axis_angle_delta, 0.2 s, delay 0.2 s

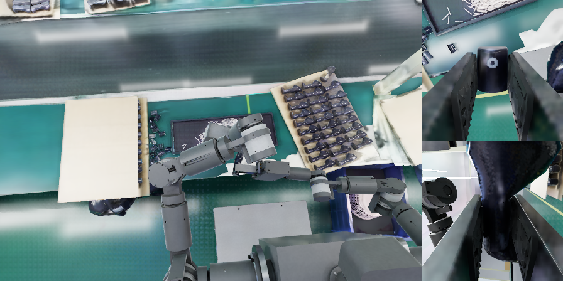R 323 183 194, 14 98 13, 0 13 -99, 17. L 387 234 257, 5 16 -99, -29 -94 -17, 19. Camera 168 293 1139, 27 -2 -96, -8 -100 0

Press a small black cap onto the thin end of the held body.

right position: -0.1 -0.1 0.0; rotation: 0.95 -0.32 -0.01 6.3; gripper: 0.0
left position: 0.0 0.0 0.0; gripper: 0.6
